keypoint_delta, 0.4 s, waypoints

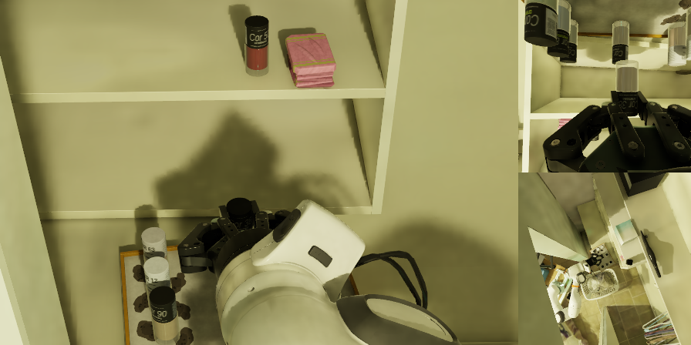R -25 560 616, -16 33 93, -98 3 -18, 27. Camera 1504, -1 63 77, 100 1 0

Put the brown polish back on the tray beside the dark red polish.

R503542500468501496520499504
